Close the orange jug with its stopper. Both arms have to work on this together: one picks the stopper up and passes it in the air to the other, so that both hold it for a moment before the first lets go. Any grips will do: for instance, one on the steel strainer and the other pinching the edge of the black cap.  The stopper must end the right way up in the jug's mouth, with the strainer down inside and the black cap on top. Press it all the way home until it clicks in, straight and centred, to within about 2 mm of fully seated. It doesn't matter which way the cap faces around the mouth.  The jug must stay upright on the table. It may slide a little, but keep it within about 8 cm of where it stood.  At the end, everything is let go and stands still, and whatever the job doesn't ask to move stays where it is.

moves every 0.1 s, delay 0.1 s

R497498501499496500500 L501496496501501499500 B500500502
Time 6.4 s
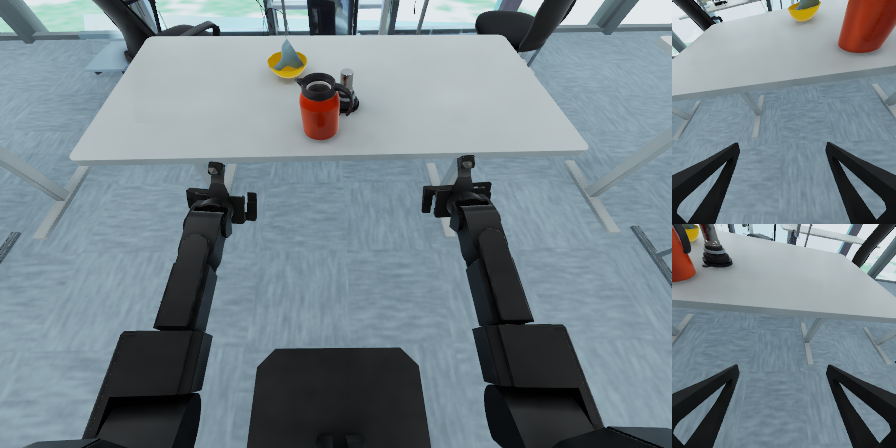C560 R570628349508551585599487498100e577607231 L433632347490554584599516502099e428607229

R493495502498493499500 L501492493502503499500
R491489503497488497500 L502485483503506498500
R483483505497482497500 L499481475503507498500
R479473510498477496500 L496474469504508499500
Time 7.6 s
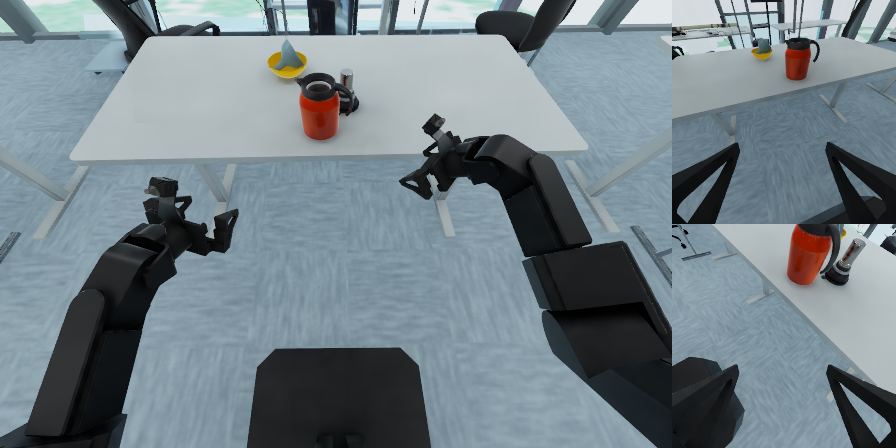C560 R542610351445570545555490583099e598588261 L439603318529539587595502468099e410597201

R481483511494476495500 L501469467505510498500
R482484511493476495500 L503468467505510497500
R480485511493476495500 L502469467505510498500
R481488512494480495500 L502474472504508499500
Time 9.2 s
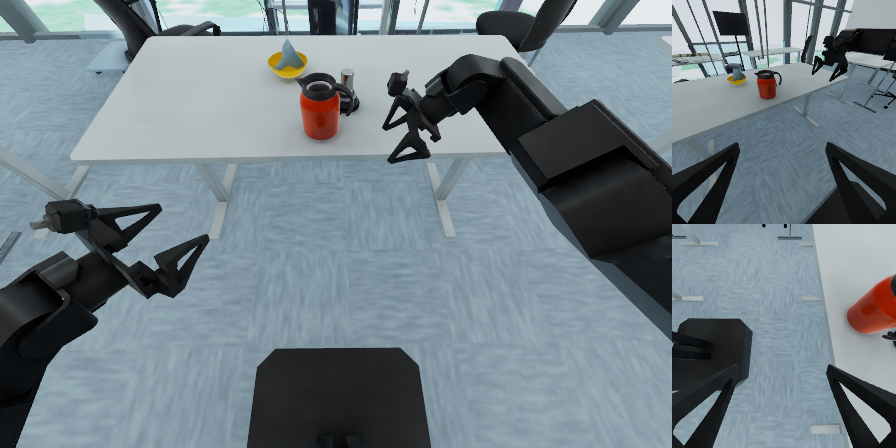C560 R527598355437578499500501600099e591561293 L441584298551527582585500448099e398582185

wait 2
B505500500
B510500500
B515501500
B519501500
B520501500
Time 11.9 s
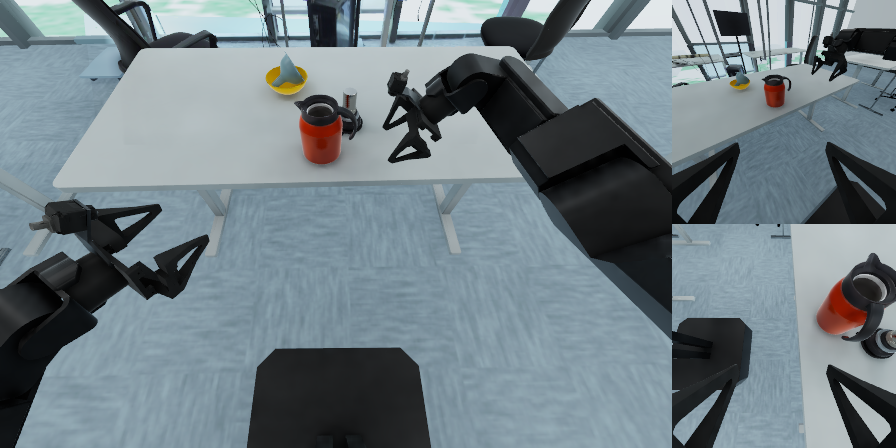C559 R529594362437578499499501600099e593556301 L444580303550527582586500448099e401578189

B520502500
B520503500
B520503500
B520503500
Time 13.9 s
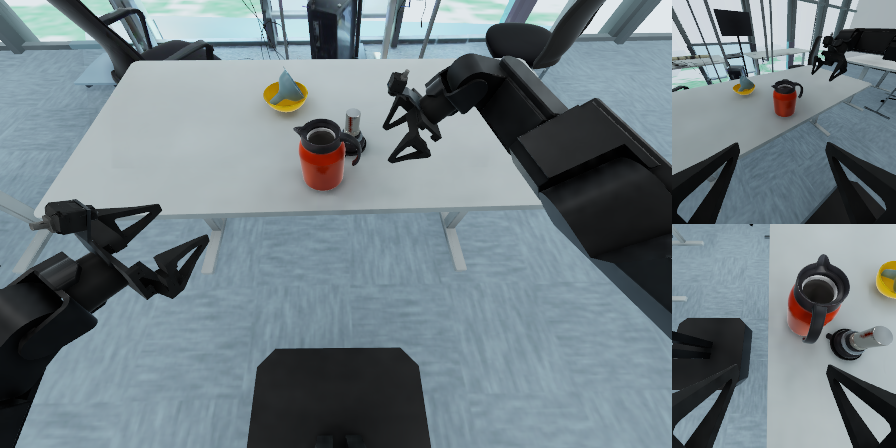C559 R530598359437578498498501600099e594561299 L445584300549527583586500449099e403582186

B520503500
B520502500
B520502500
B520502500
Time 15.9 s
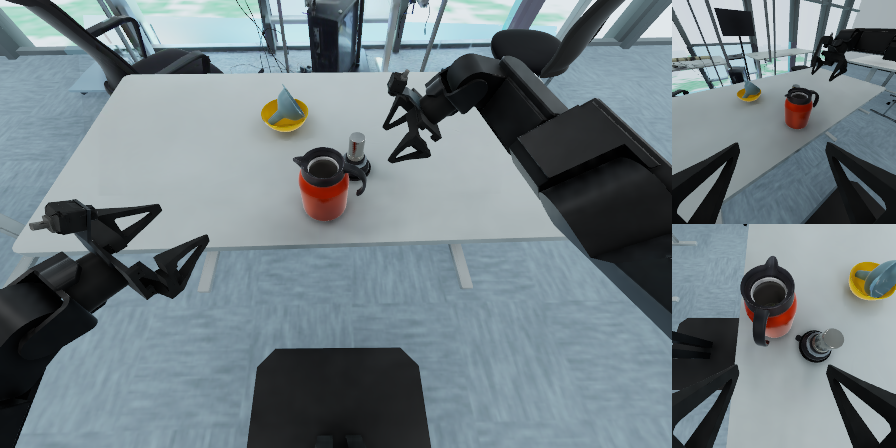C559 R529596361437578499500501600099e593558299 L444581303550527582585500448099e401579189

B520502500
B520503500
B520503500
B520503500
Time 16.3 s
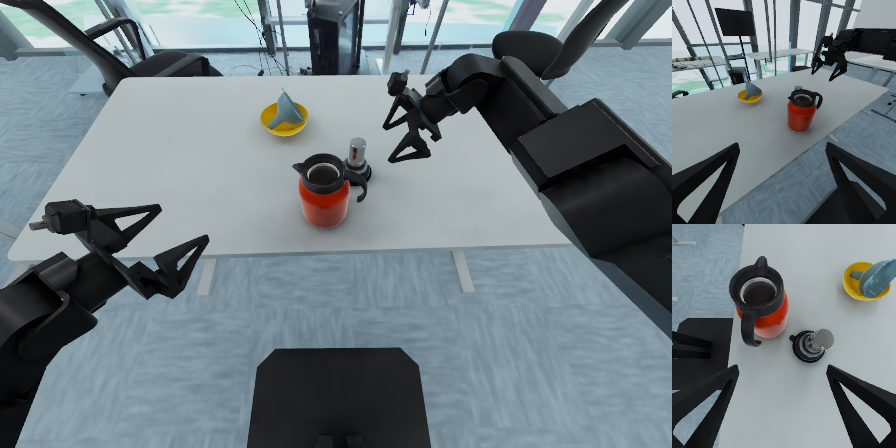C560 R531599360437578498499501600099e595561299 L446585301549527583586500449099e404583187

B520503500
B520502500
B520502500
B520502500
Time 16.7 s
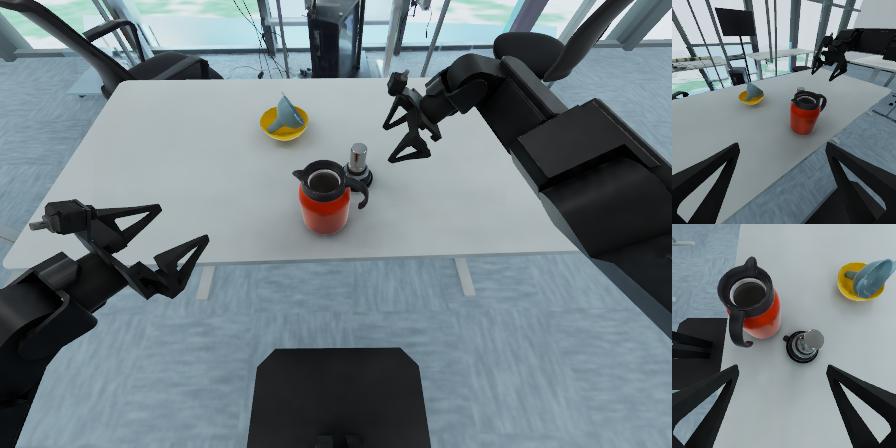C559 R529597360437578499500501600099e592559299 L443583302550527582585500448099e400580189

B520502500
B520503500
B520503500
B521503500
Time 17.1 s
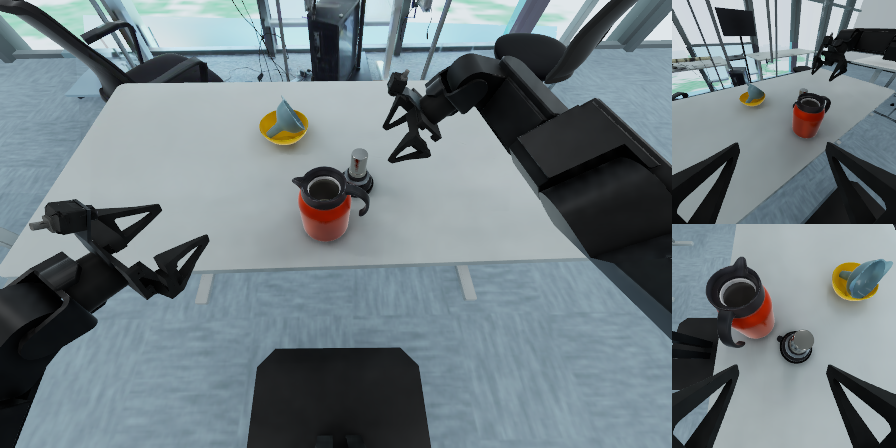C560 R529594357437578499499501600099e593557295 L444580299550527582586500448099e401578185

B516502500
B511502500
B506502500
hold
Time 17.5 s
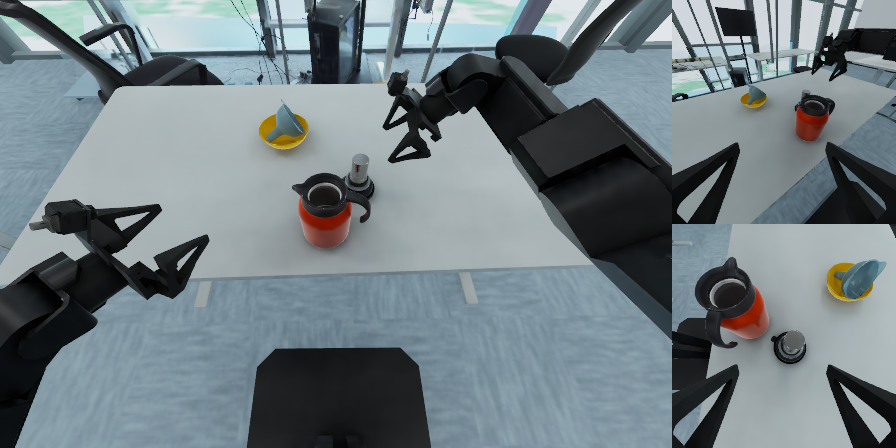C560 R531595354437578499500501600099e595557293 L445580297550527582585500448099e402578183

hold
hold
R491516504500501500500
R482531509500503500500
R466538508499506505500
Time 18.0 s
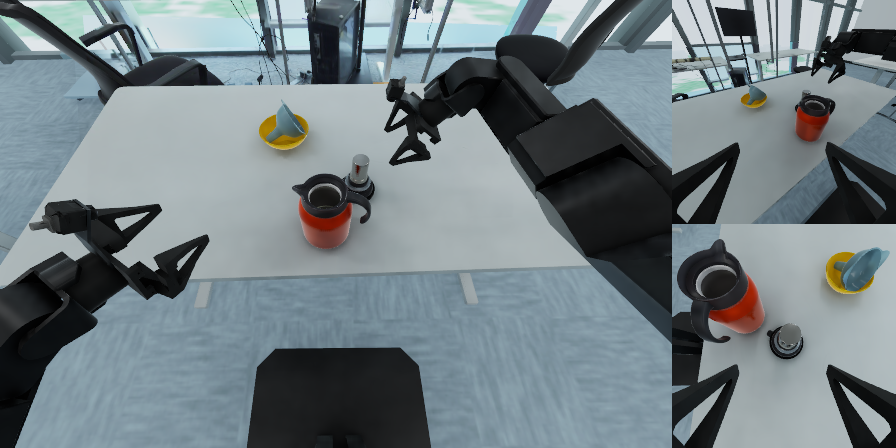C560 R531600358440580503503498600099e591559293 L446580297551527582585500448099e402578183

R462549503498507505500
R469548497496505504500e481509502
R477541495496503501500e485501505
R487529496
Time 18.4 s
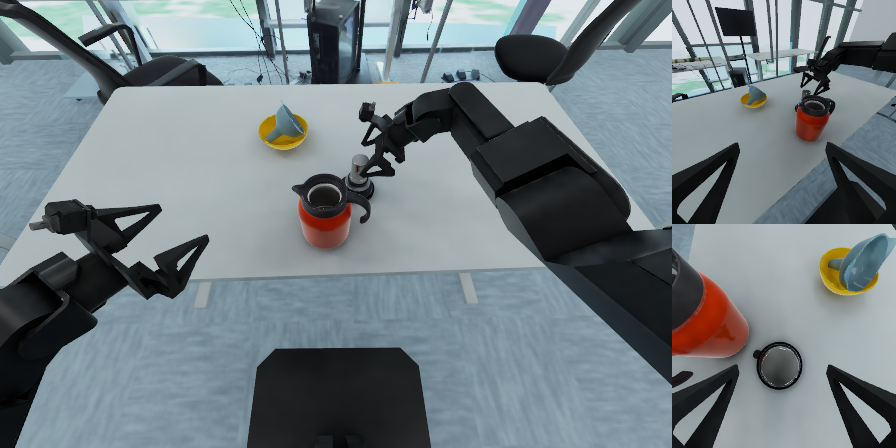C560 R519617360437577507511500599099e582563294 L445580297550527582585500448099e402578183

R488518497
R492508499500500500481
R496502500500500500481
R497498500500499501491
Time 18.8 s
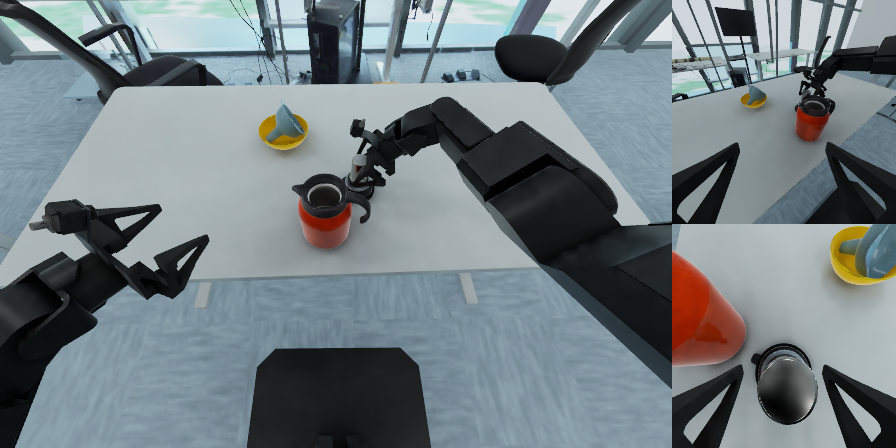C560 R517622359438578507511501599084e580563295 L445580297550527582585500448099e402578183

R497498500
R499498501
R498497502
R497496502501500500460
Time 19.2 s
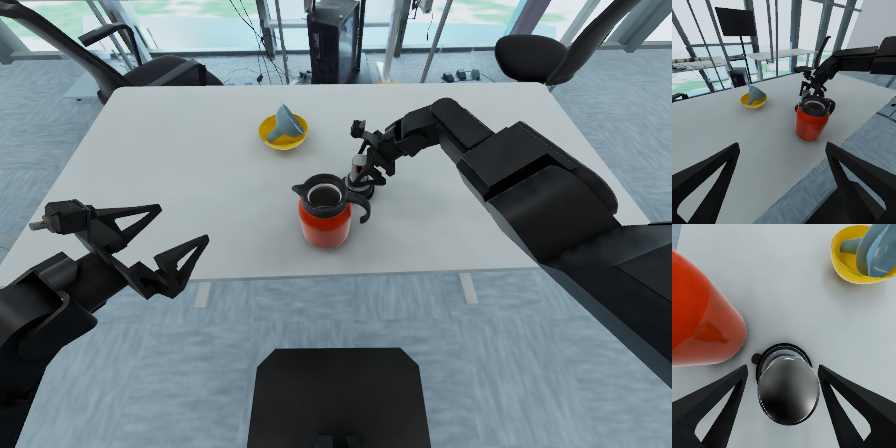C560 R517622359437578506511501599079e580563295 L445580297550527582585500448099e402578183

R497498501501500500460
R497498499500499501460
R498499499500500501460
R498499500500500501460
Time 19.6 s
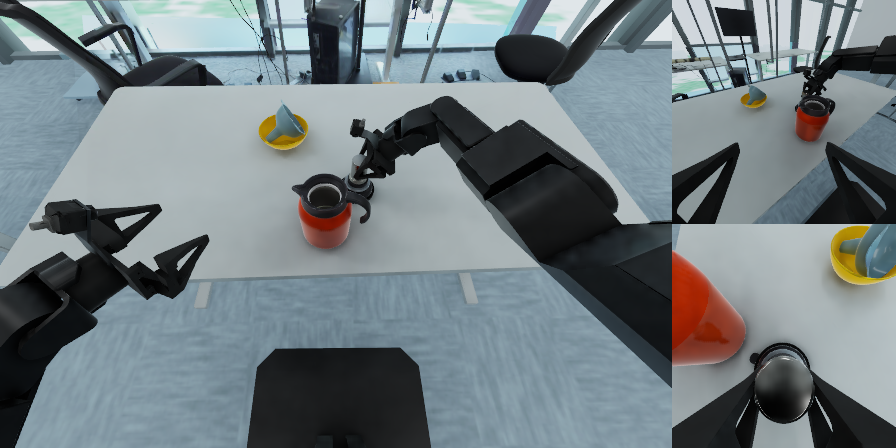C560 R517622359438578506511501599041e579562295 L445580297550527582585500448099e402578183

R499500500500500501460
R499500500500500500460
hold
hold
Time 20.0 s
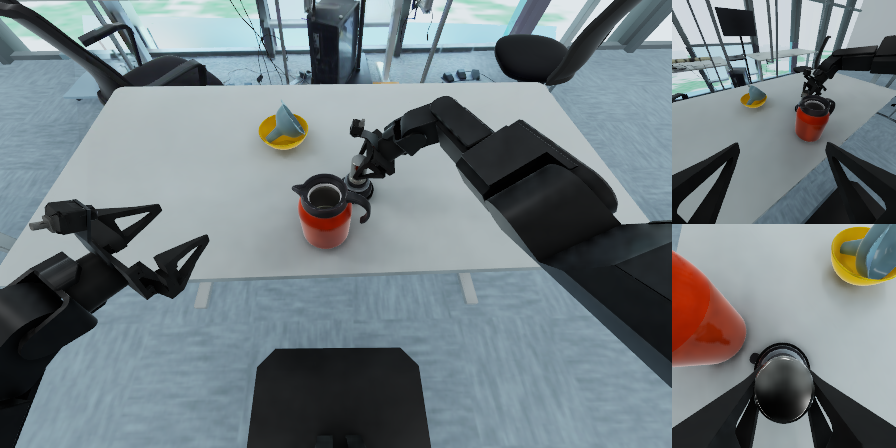C560 R517622359438578506511501599041e579562295 L445580297550527582585500448099e402578183

hold
hold
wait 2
R502496499 L504499502500499500460
R504492499 L508498504501499499460
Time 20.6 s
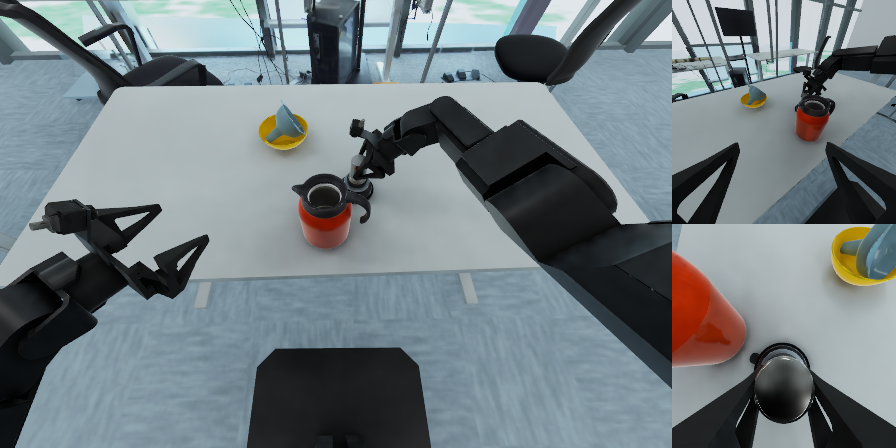C560 R516622359438578506511501599041e580562295 L445580297550527582585500448092e402579184

R508482499500502504490 L519496508503498498460
R513475498498505507490 L526493513504497498460
R523473497495509511490 L535489516505497496475
R528476493493512514490 L537489517506497496491
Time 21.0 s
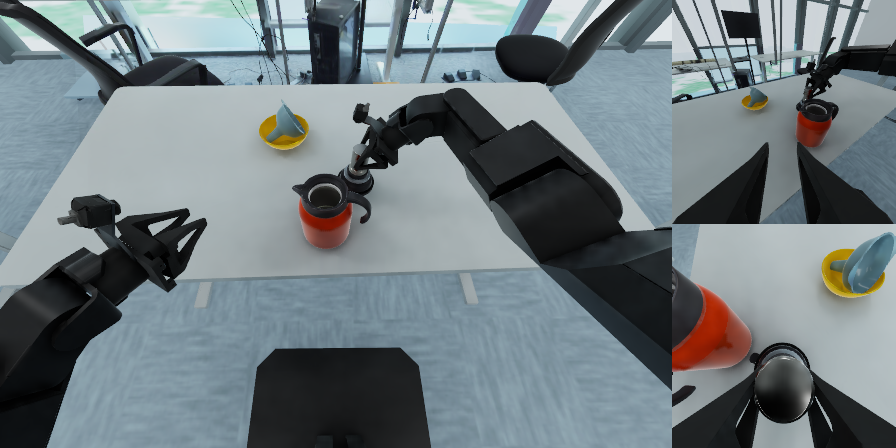C560 R518610359431572506516507599041e584566292 L452580301545525585588502453021e410586188

R530477492491515517490 L539488518506497495500
R530476492490516519490 L538489518505496496500
R530476492491516519490 L538488518505497496500
R530475491491515518490 L538488517505497495500
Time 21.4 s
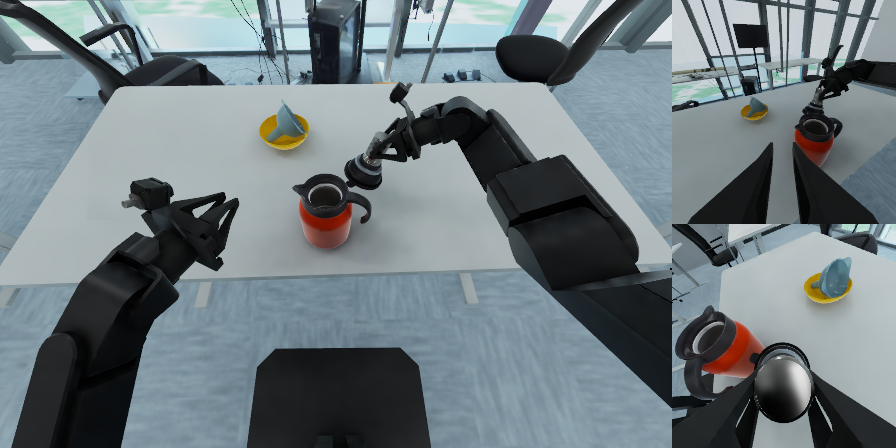C560 R526601357417555512531526592041e591573282 L464578307541519589591502458022e422596195

R531475489491515518490e526517465 L537489518505497496500
R531475489491516519490 L537490519505497496500
R532476487492515518490 L537491521504496496500
R531476487492515518490 L536494521503496496500
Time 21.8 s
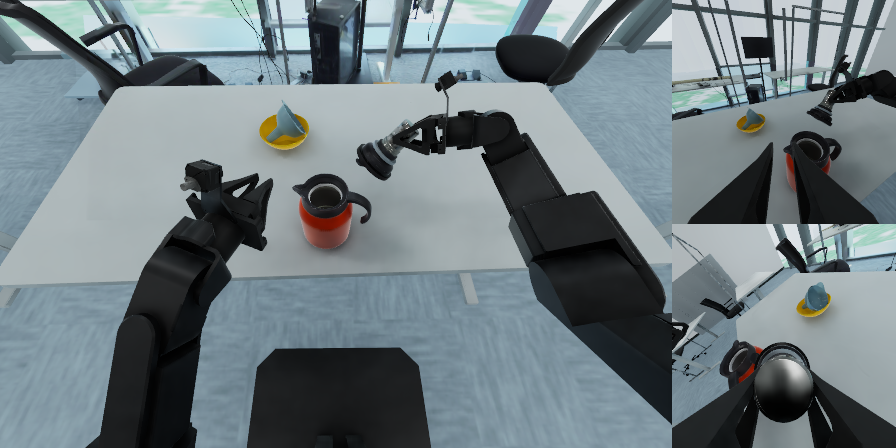C560 R538589354409529528540554574041e599581268 L478574315534512593594503466022e440604204

R529473487491515519490 L537493521504497495500
R529470486492515519490 L536494522504497496500
R514468488493515518490 L536496523503497497500e525504528
R499468490492515518490 L537495524503497496500e518503531
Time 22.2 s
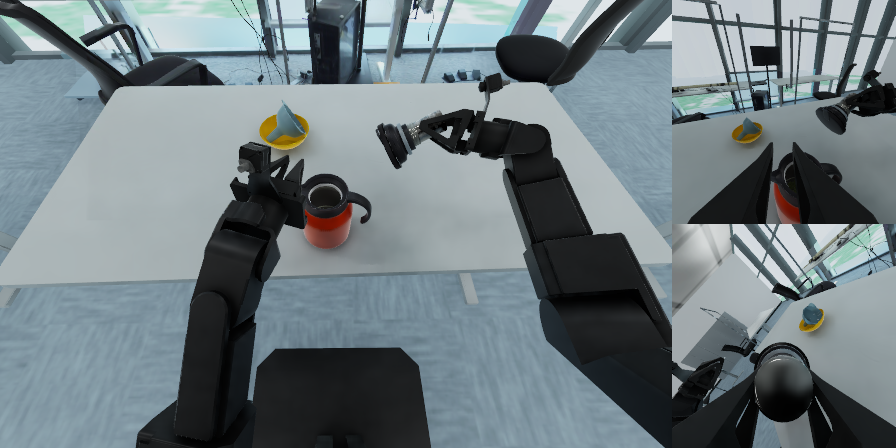C560 R547581353411512544538574556041e600588257 L488572322528506596596501472022e454606211

R478471494493514520490 L533496521503499499500
R462477496494514521490 L526498519502499498500
R458486498492513520490 L518499514e501500522
R462489498492513520490 L512500511e489500522
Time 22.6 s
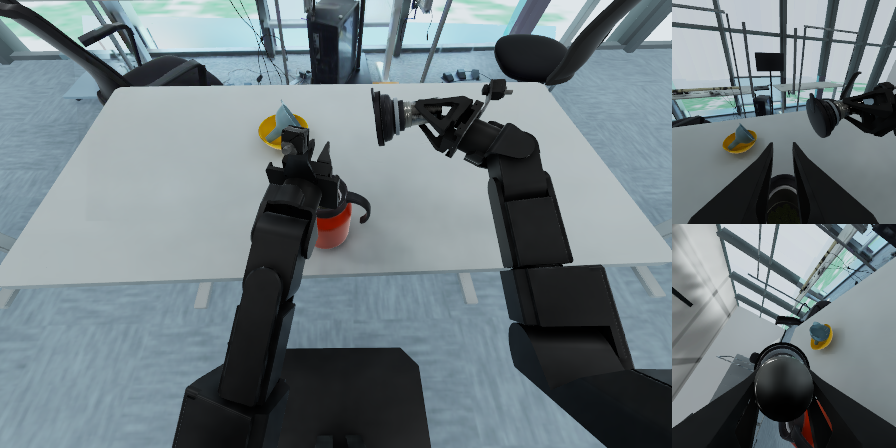C560 R537573354425495566523592533041e587597249 L498570330522501597597497478022e459607220

R471490500494512517490 L510499513501502502500
R476491499495510514490 L506500517
R486494498497507509490 L507499515e491498523
R492495496499504506490 L506498512e488498522
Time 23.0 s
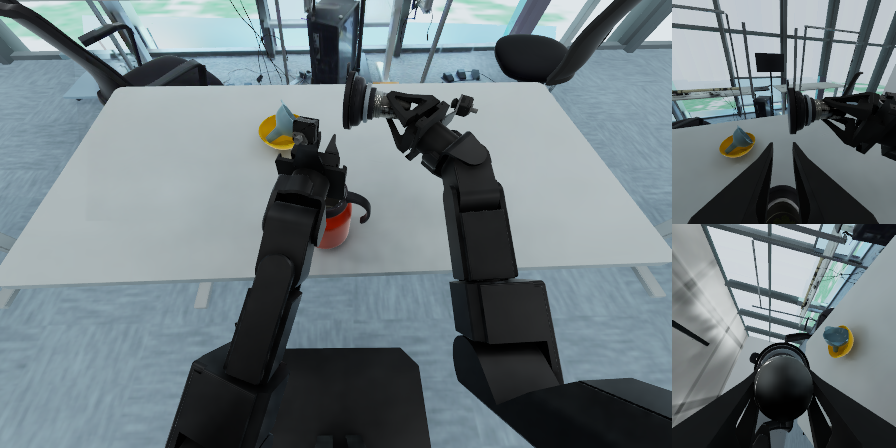C560 R526570356437487577507597522041e571602247 L499570335522501598598497478022e456607227

R499498497499502502490 L508498505501502502500
R502500497 L503501503
R503499496 L504500501
R503499497 L503500501
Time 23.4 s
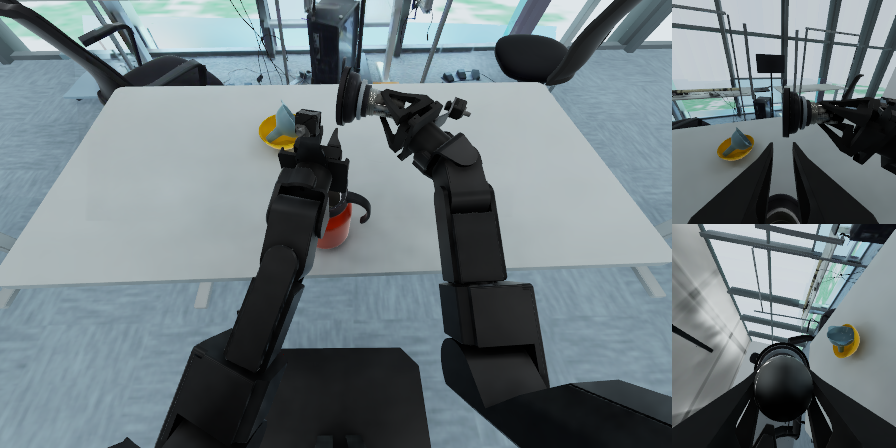C560 R525570356439487578505598520041e567603247 L500570336523500597597499477022e454606230

R503499496 L503500501
R503499496 L503500501
R503499497 L503500502
R502500499 L502499502
L501498501
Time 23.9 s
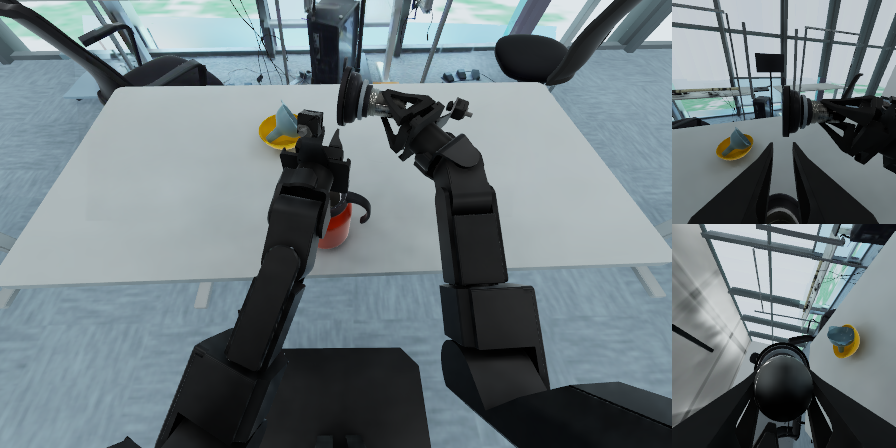C560 R525570355439487578505598521041e567603246 L501570336524501597597499476022e455606231

hold
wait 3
L502499506501501500500
L505499513501502501500
L506500517
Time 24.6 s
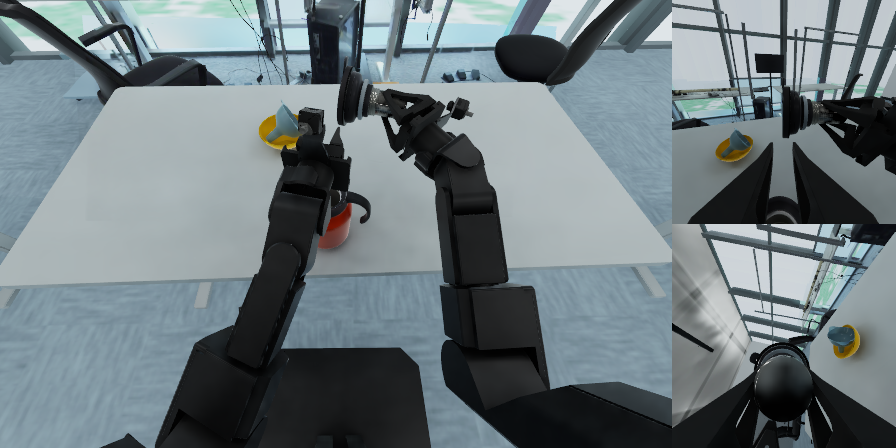C560 R525569355439487578506598521041e567603246 L502570338525500597597500475022e454606234

L506501517500502501500e490495524
L504503516e488495522
L504503514500501503500
L501505511
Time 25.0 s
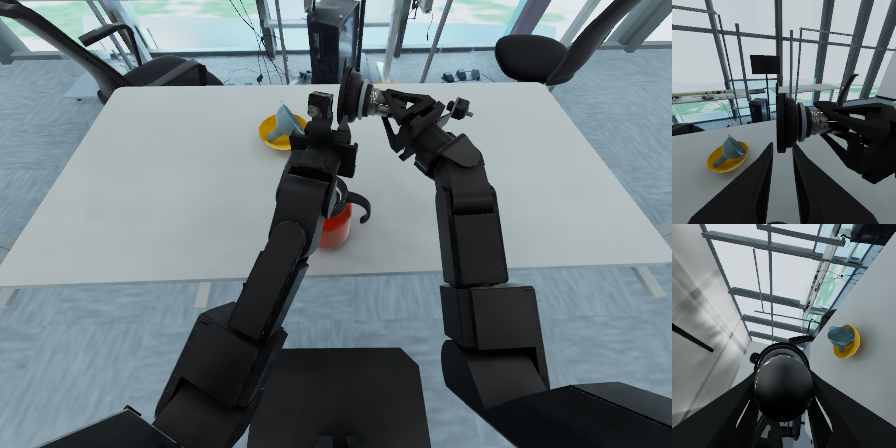C560 R525569355439487578506598521041e567603246 L504569344527500596596501473022e452604241

L501504509
L501502507e493496511
L501501506e492496512
L503501504
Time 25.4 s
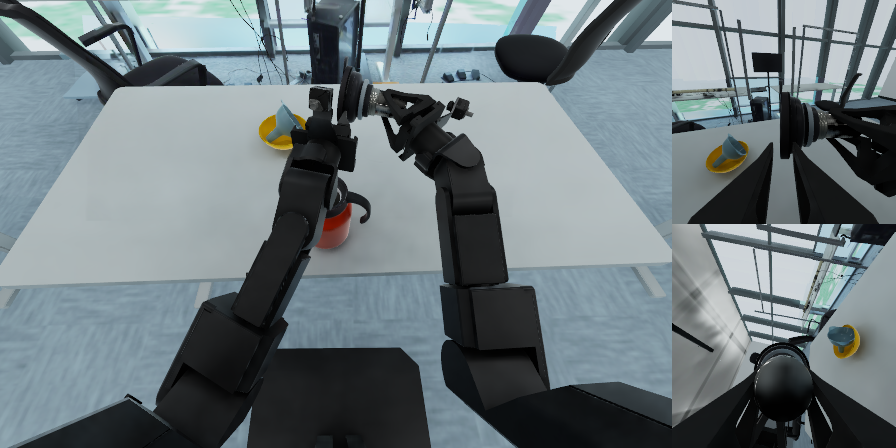C560 R525569355439487578506598521041e567603246 L506569347527500596596500473022e452603245

L499504504
L499504502499500501478
L498504502499500500478
L497503502500499500484
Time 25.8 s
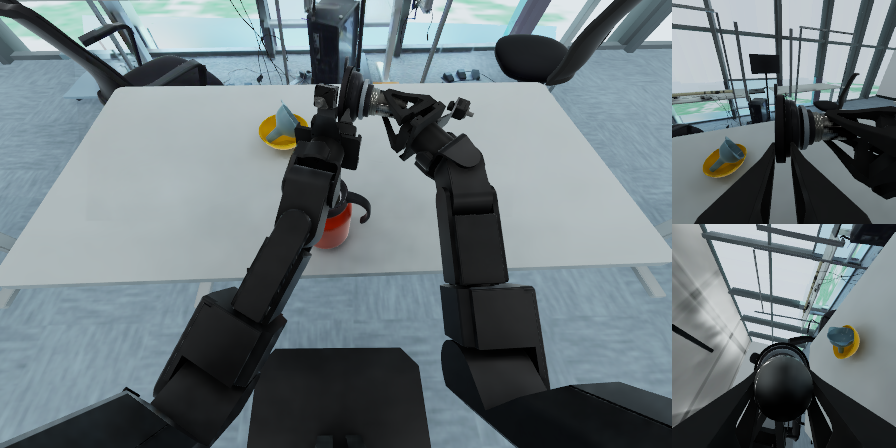C560 R526569355439487578506598521041e567603246 L506569347527500596596501473017e451603246

L497504502500499501484
L497504502499499501488
L497504502499499500488
L498502502500500500488
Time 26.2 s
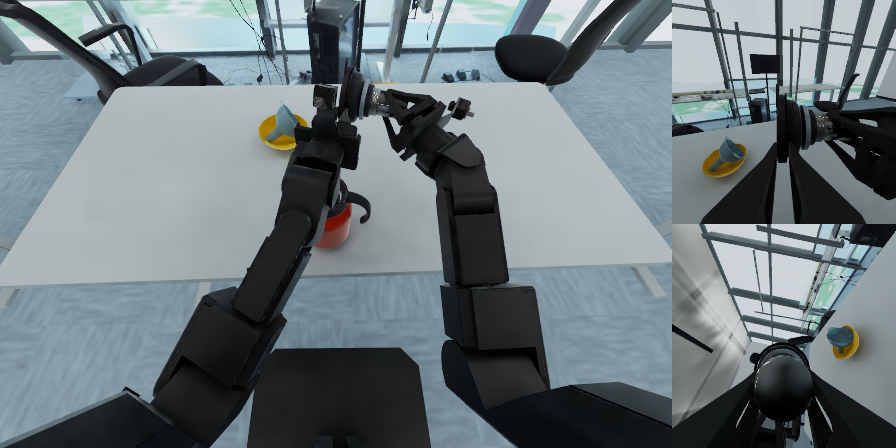C560 R526570355440487579506598521041e567603246 L506569348527500596596500473013e451603246

L498503501e496499502
L497502502
L498502501
L498502501
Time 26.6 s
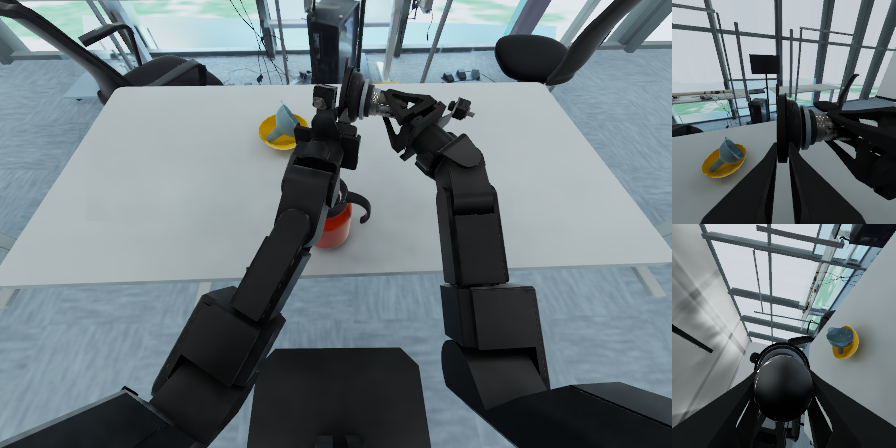C560 R526570355440487579506598521041e567603246 L506569348527500596596500473013e450603247

L498502501
L498502501
L498502501
L498502501
R499500500500500501528 L498502501
R499500500500500501528 L498502501
R500501500500500500525 L498501501
R501502500500501500507 L500495499
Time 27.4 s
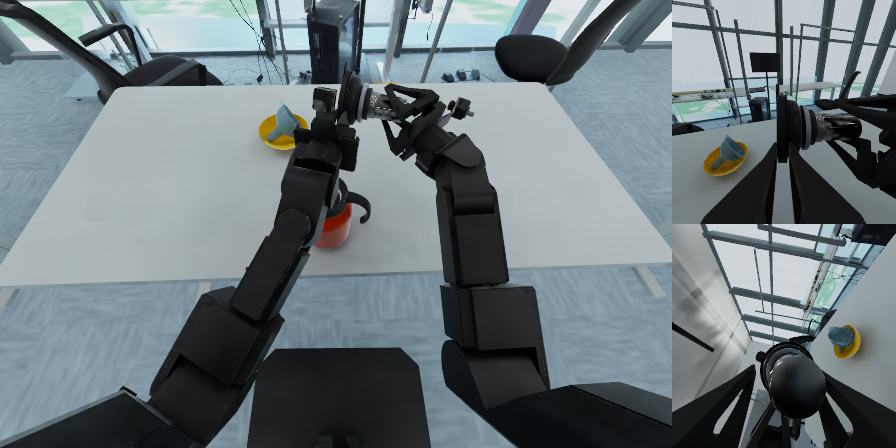C560 R526569355439486578505598521067e567603246 L505572348527502596596501473013e450603247

R501502500 L501494499
R500502500 L501496499
R500502500 L501496499
R509503494 L501496499
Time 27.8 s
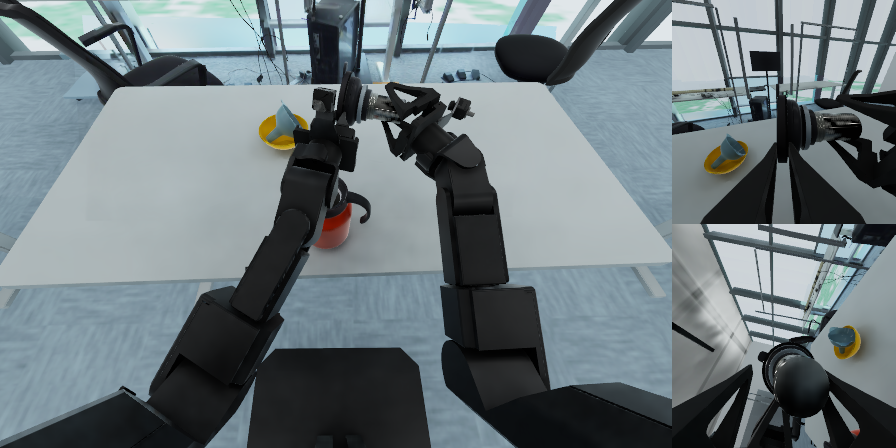C560 R526569355439486578505597522068e568603245 L505572348527502596596501473013e449603247

R517504488 L501496499
R532505480 L501496499
R544505476 L501497499
R538504480501501495500 L499493495502500503490
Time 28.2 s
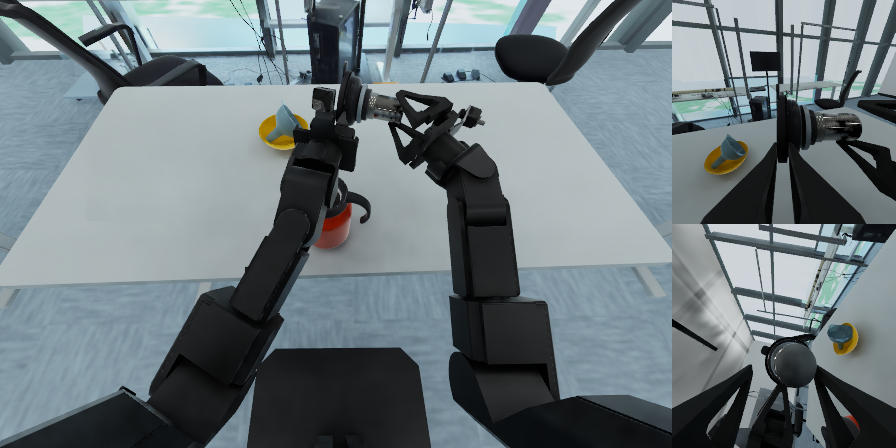C560 R535570348439485578504598521068e572604240 L505571348527502596596501473013e448602247

R525503486501499492500 L498490490502500507490e486497505
R514502487503496487500 L496489482504500514490e477496503
R513503485505495483500 L495490478507501519490
R508509483505493479500 L495494475507501521490
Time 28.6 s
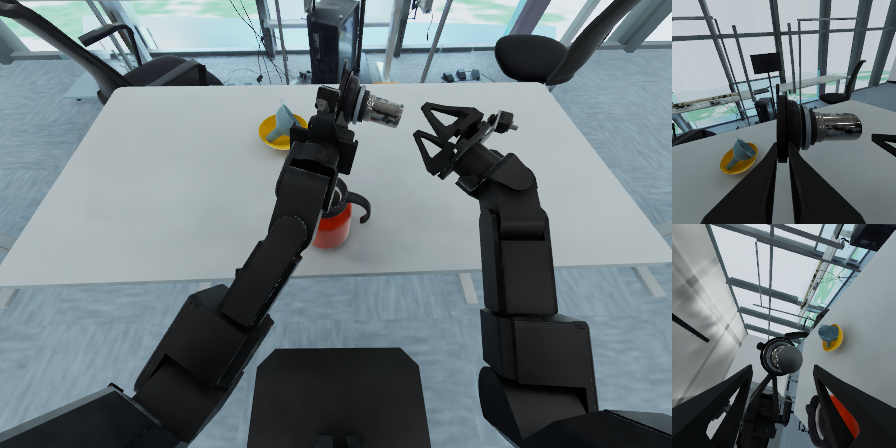C560 R542571342434492574518595526068e583602235 L503567343525501597595519475013e442601248

R501510482504491476500 L495498473506500525490
R497509481505490476460 L495502472505501525490
R496507481506490476460 L495503472506501525490
R495510482505491476460 L494503473506501525490
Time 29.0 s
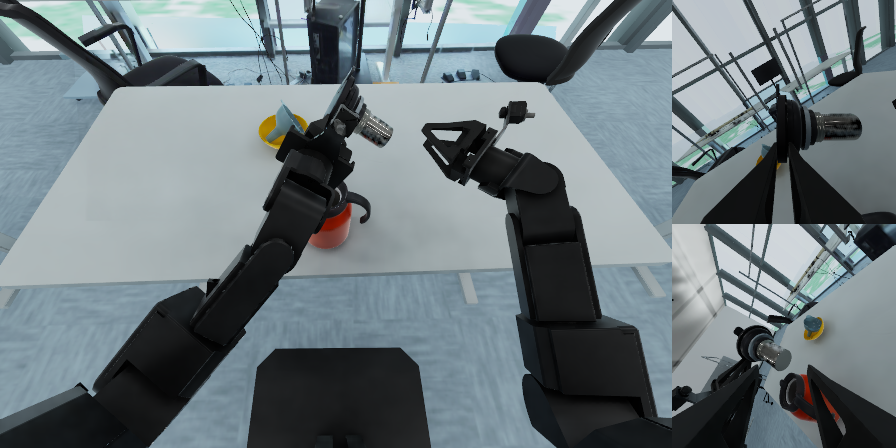C560 R542574335425511565545581537034e596597233 L500565334524500597580556480013e431598248

R493508482505490476467 L495504473505501524490
R492507482505490476483 L494503475506500525490
R492504484506490476500 L496504477505501525490
R491503484507490477500 L497504480505501525490
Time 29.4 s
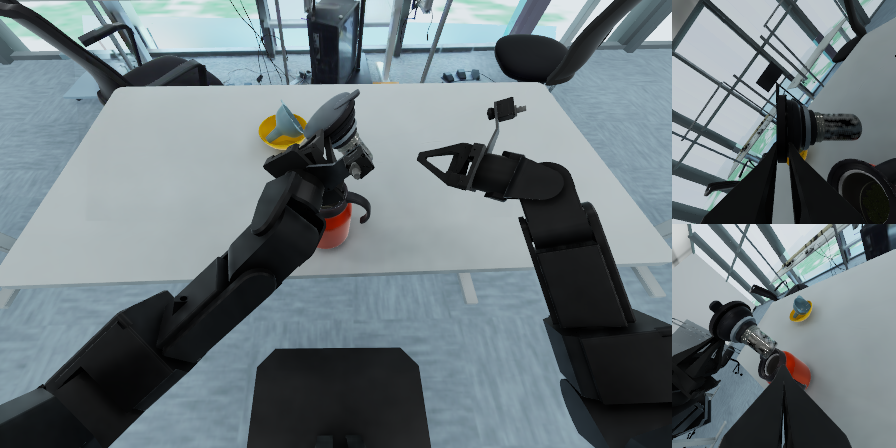C560 R539579328424531557562563547000e605593234 L498566326523502597557581485013e421595248

R491499487508490477500 L496499483507500525490
R490498488508490477500 L496495486508500524490
R490497488508489477500 L497497487507501524490
R489498488508489477500 L498498490506501521490
